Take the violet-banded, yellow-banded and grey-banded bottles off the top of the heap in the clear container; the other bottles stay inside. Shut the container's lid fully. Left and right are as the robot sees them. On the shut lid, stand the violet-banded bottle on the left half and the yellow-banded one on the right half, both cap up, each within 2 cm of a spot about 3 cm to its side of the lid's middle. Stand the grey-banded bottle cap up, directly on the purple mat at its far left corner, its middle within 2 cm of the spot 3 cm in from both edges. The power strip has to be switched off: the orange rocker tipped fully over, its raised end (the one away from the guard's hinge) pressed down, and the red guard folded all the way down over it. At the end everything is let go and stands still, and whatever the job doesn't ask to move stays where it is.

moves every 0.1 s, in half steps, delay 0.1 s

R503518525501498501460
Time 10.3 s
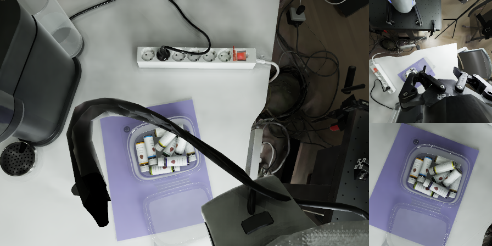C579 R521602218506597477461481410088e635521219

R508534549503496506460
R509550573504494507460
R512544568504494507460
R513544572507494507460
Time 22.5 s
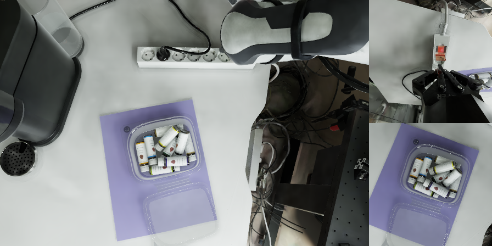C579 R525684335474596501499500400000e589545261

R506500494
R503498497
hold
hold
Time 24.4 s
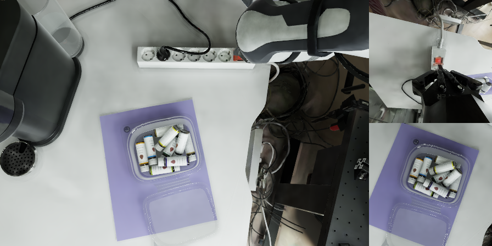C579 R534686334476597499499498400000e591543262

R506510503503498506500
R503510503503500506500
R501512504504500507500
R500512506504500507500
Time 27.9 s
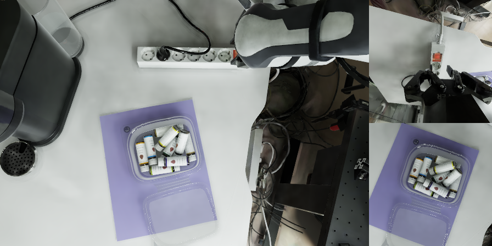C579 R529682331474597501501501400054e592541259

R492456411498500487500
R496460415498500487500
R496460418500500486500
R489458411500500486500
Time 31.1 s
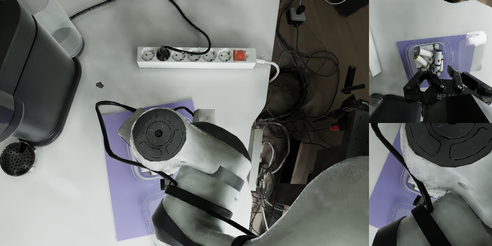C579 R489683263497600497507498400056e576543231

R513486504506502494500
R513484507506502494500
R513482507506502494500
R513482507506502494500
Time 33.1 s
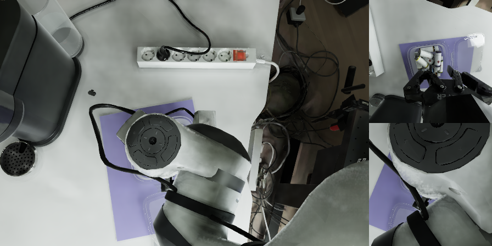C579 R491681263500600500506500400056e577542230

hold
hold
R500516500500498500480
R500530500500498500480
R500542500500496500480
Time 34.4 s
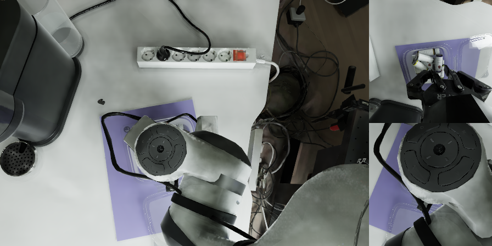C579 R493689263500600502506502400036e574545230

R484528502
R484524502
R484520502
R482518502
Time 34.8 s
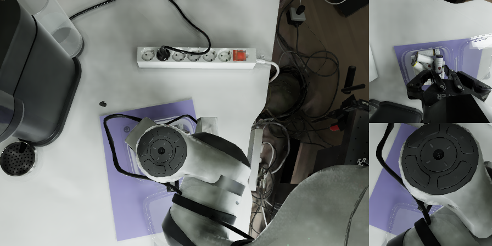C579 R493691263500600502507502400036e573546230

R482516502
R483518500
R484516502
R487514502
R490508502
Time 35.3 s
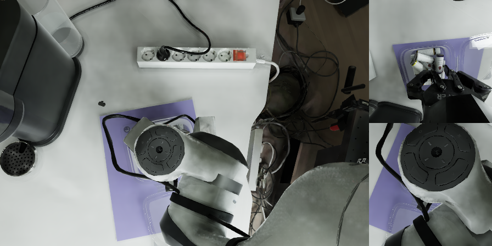C579 R492692263500600502508502400036e572547231

R493502499
R497498497
R500500494
R503498494
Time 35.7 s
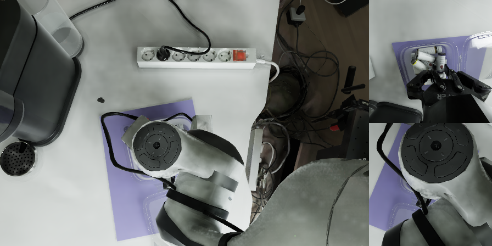C579 R490693263500600501508501400036e571549231

R503498497
R503498497
R504498499
R504498499
R504498499
R504498499
R504498499
R504498499499500499465
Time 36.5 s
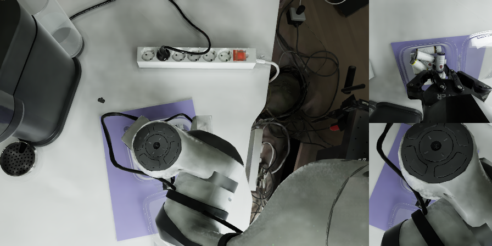C579 R490693263500600500507501400036e571549231

R504498499499500499465
R504498499499500499465
R504502499500500500476
R503500500500500500476
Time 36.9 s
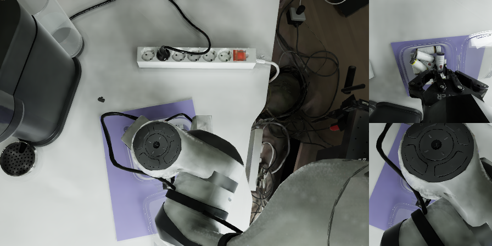C579 R490693263500600500508500400024e571549231

R503500500500500500476
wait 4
R503470500
R503440500
R497416511500492500490
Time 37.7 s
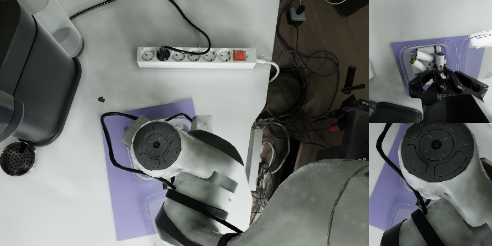C579 R490692263500600500508500400024e572548231

R490394521500484500490
R479392544503468500490
R469398560506458500490
R458420580507450499490
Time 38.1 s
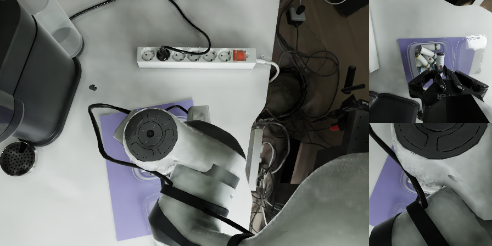C579 R489681264499600498517498401024e576544232

R451442590507448499490
R444466597507448499490
R436484600508448497490
R446500578508462497490
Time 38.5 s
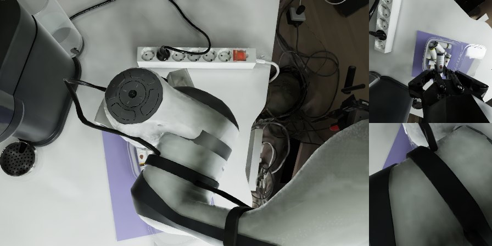C579 R484671274499600498541499409024e577543236

R441510580508460497490
R437516581508456497490
R448512567508466497490
R447518574508464497490
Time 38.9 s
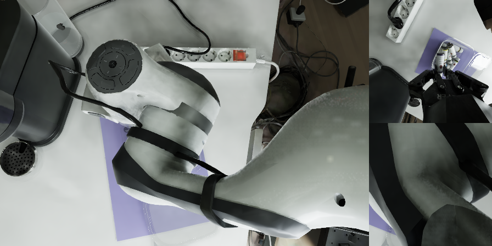C579 R478672284499600499559500419024e573548241

R446524578508458497490
R443536581507450496490
R440550587507448496490
R441564585507448496490
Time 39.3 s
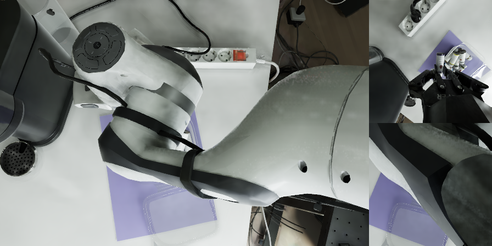C579 R473675292500600499575500434024e569556246

R443576581508448497490
R454560564507462499490
R458556557507468499490
R462546550507470499490
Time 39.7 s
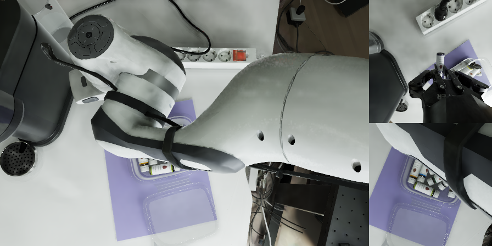C579 R467686300500600500589499454024e564568252

R464538548508472497490
R469528543507478499490
R475528537507486499490
R480526531507490499490
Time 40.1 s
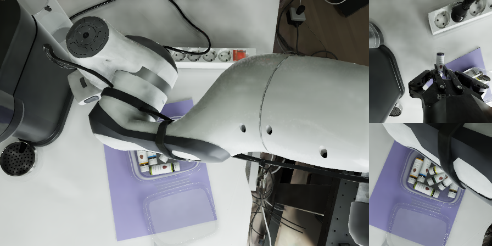C579 R464692303501600500594499466024e562576255

R488524527507494499490
R487520524507496499490
R489518523507496499490
R487516524507496499490
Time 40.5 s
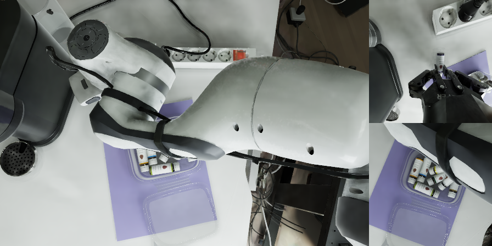C579 R464696304501600500595499468024e561581256

R487516524506496500490
R489514523506498500490
R490510524506498500490
R492504523508498500490
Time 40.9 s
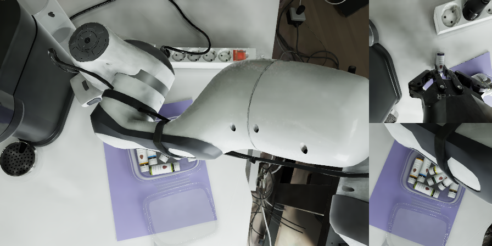C579 R463698305501600500595499469024e560583256

R490500521508498500490
R490500521508498500490
R490500521507498501490
R490500521507498501490
R490502518
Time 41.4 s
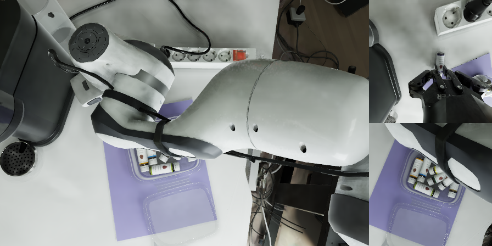C579 R463698306502600501595499470024e560583256

R492502514
R493502507
R496502501
hold
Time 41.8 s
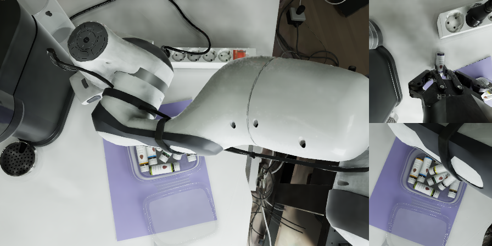C579 R462699308501600503596500471024e560585257

hold
hold
hold
hold
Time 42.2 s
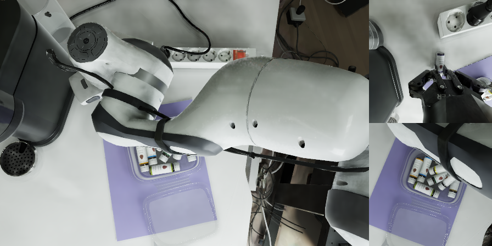C579 R462699308501600503595501470024e560585257

R501498499500500497533
R501498499500500497533
R501498499500500497533
R503500497500500497524
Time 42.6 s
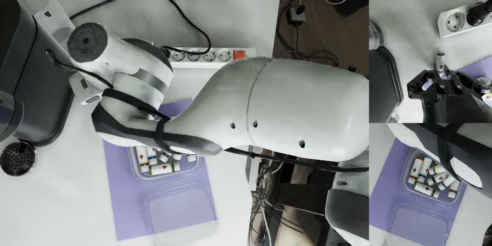C579 R462699308500600503595501470039e560585257

R504500499500500497511
hold
hold
hold
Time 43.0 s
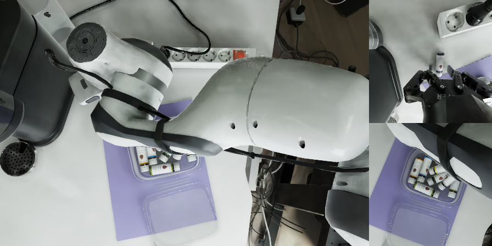C579 R462699307501600503595500470056e560585257

hold
hold
hold
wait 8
R500470497499502501500
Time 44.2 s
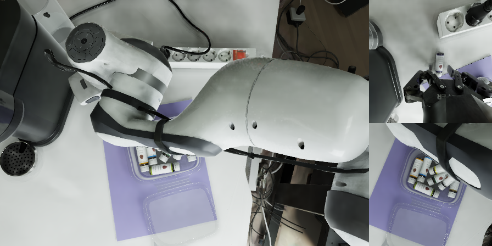C579 R462699308502600504595500470056e560585257

R500440497
R511400489499514501500
R525370477497524500500
R548380454494532500500
R572402433494534500500
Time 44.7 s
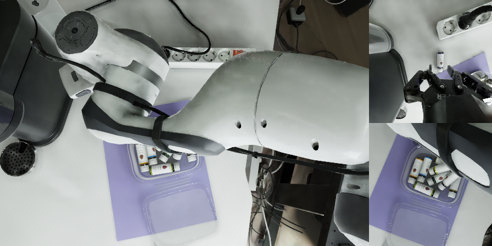C579 R460688308500600505593502463056e561580256

R580436427493530499500
R591466419492528500500
R595484414492528503500
R597492410492530503500
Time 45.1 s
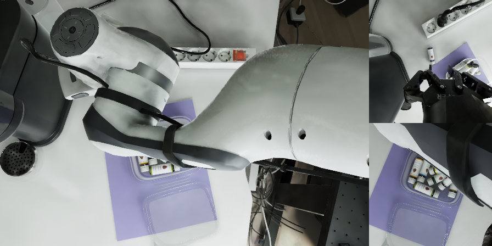C579 R467678301502600504587501450056e566565252

R580492427493522504500
R580488427493522504500
R576486429493522504500
R574486430493524504500
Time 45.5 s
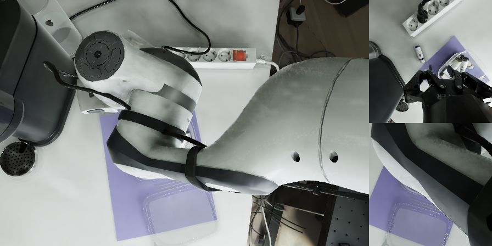C579 R476679292502600503580500440056e570556248

R570486434493522504500
R559484443494518506500
R552490453494514506500
R545496460494510506500
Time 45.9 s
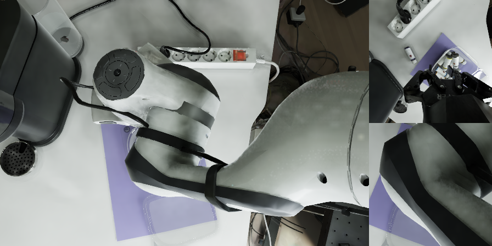C579 R482679286503600503575500433056e573550245

R538502464494510506500
R535504467494508506500
R531502469494508506500
R531500469494508506500
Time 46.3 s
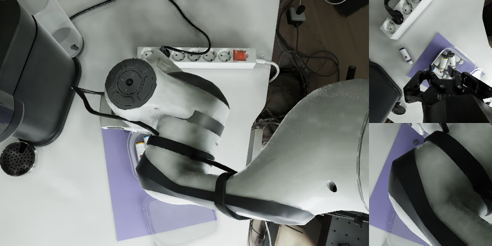C579 R485681283502600502572500431056e574549244

R529498470494508506500
R527494473494506506500
R524490476496506504500
R521488479496504504500
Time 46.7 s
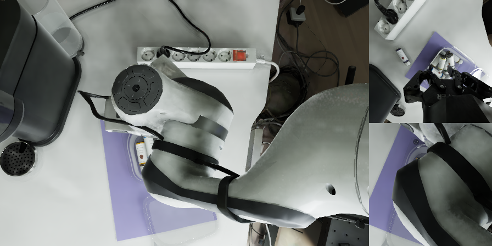C579 R486683282502600502571500430056e574548243

R520486480496504504500
R520486480496504504500
R520486480496504504500
R522488483496502504500
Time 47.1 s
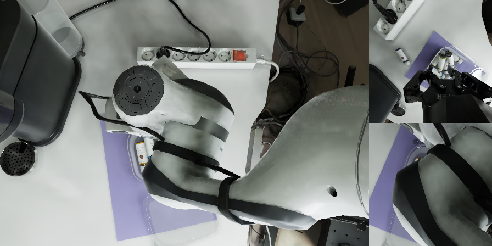C579 R486682281501600501570500429056e575548243

R522494486
R518502490
R513506496
R503508500
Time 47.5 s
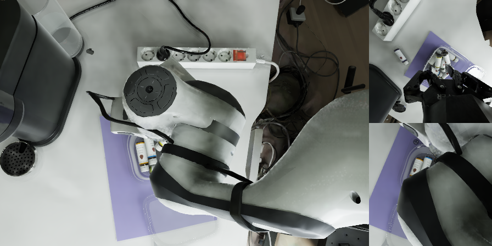C579 R489680279499600500569500427056e577545242

R497508503
R493504504
R492504503
R492504503
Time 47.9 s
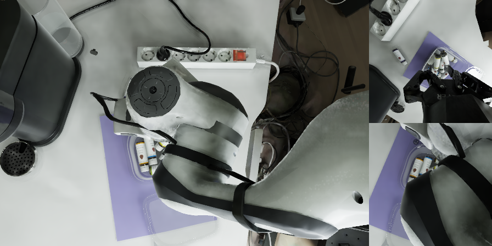C579 R490680279500600500570500428056e577544242

R492504503
R492504503
R492504503
R492504503
R494504503
R496504501
R499504501
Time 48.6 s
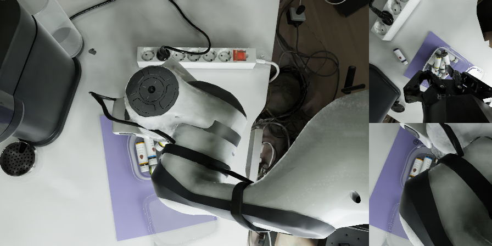C579 R489680279499600500570500428056e577545242

hold
hold
hold
hold
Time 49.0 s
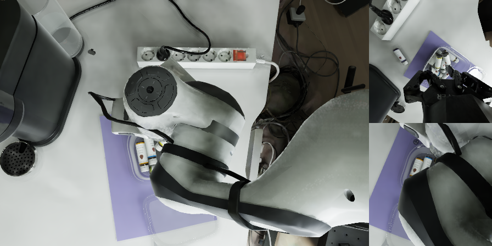C579 R489681279499600500570500428056e577545242

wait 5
R503512497499500499477
R504528496499500499477
R504540496499500499477
R503548497499500499493
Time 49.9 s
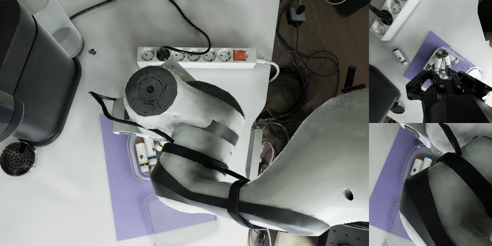C579 R489682279500600500570500428036e576546242

R499546499
R493540499
R489534500
R489528500
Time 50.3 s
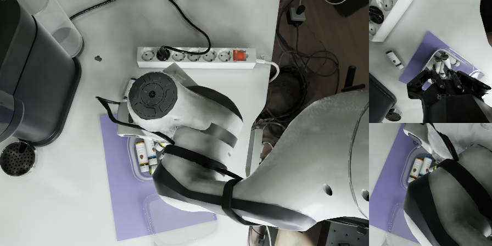C579 R491688279502600499569498428033e574548243

R489526500
R490526499
R491526497
R494524497
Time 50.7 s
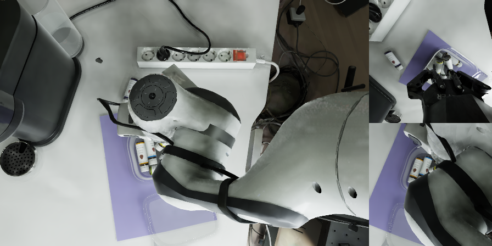C579 R490690279501600500569499428033e573550243

R496520496
R496518496
R499514496
R499514496
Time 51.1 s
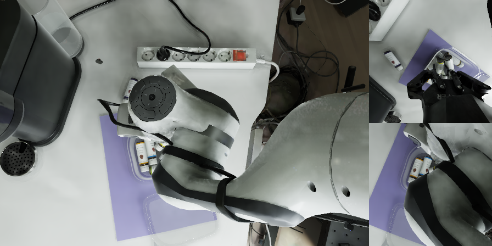C579 R490691279501600500569499428033e572551244

R499512496
R500510497
R501506499
R501504499
